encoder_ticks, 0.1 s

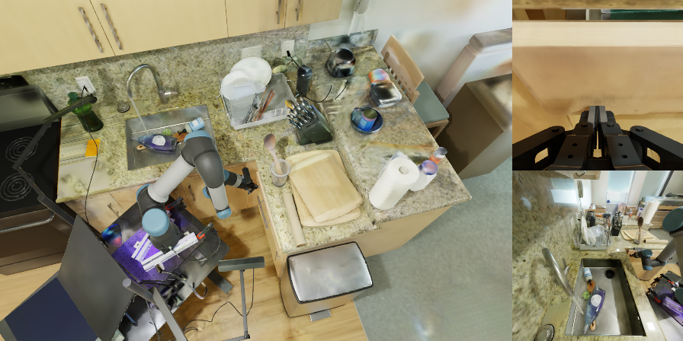R joints -206 -43 131 -220 -97 8, 548 -148 -117, 54 -39 -75, -59 -81 0, 1. Camera -133 -725 1592, 39 32 -86, 64 -77 0
-292,1562,3544,-455,945,2134,1

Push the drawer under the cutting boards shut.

-296,1574,3522,-465,945,2128,0
